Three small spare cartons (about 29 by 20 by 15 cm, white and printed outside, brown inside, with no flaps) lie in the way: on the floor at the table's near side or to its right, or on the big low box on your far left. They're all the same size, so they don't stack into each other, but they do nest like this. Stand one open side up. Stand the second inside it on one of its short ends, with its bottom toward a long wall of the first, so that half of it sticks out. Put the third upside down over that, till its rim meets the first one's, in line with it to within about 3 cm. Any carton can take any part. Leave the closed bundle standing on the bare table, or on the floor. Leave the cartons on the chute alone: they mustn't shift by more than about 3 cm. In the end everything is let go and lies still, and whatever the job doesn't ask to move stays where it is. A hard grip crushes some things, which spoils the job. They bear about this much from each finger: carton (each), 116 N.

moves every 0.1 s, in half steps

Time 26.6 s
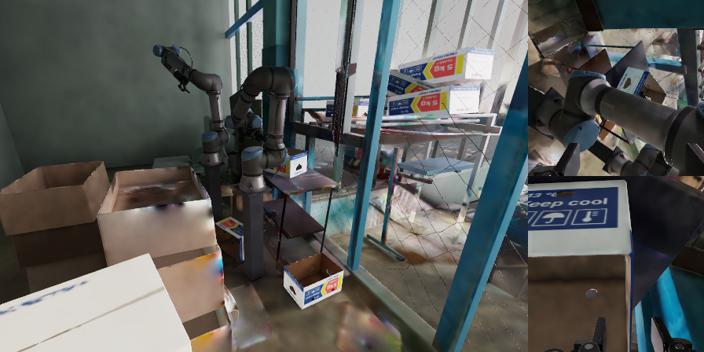C519 R502599702542582539431501572041 L360501766571567478568427497088

R497494500
R499496501
R499496501
R500496503
hold
hold
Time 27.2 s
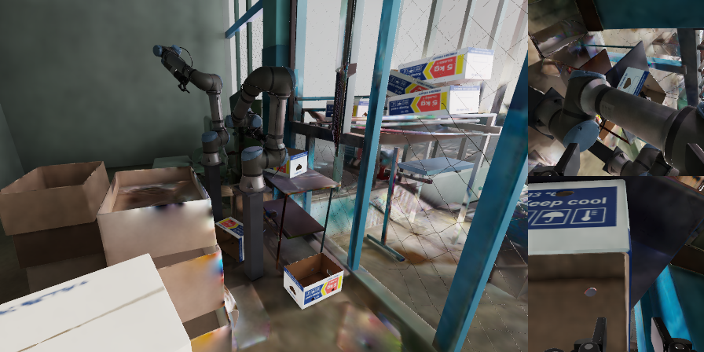C519 R502599702542582539431501572041 L360501766571567478568427497088

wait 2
R504498501501502499500
R520490505507504496500
R543480511514510491500
R570466512521514487500
R591452510528520483500
R609440502534524480500
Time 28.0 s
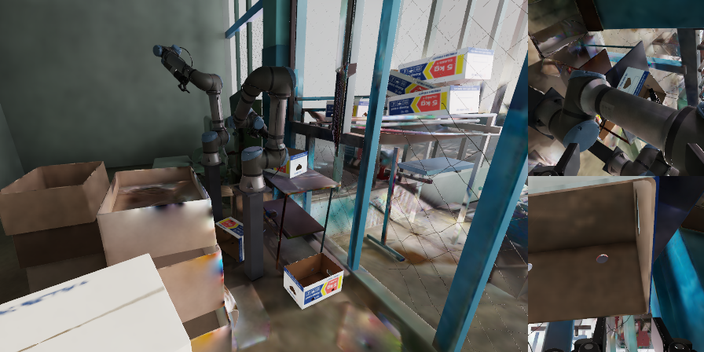C519 R515591704553571546438495579041 L360501766571567478568427497088

R624426492541530475500
R635412475543534472500
R644398455548538468500
R647390431549542467500
R644384406550546465500
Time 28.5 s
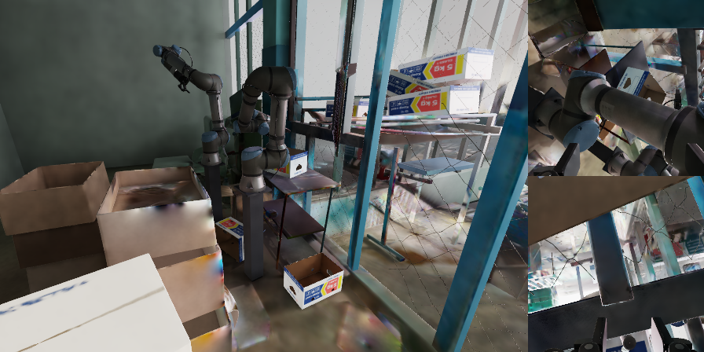C519 R547569695580537546460476589041 L360501766571567478568427497088

R637382379550548465500
R623384352550550465500
R609392330550552465500
R587400315548554465500
R567410304545554465500
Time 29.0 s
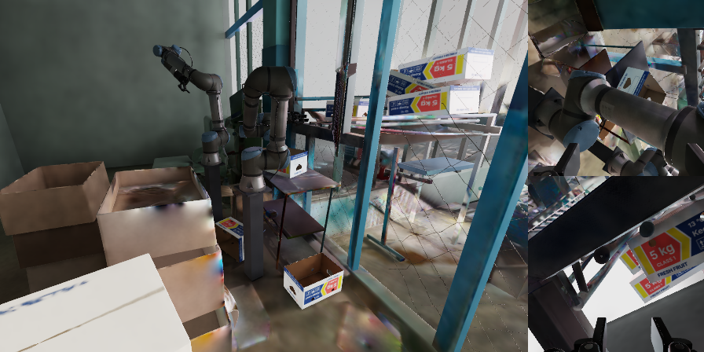C519 R571546664598502520483451586041 L360501766571567478568427497088

R546424300540552467500
R526438303538550470500
R511452313535546473500
R497464330531542477500
R489476353525536480500
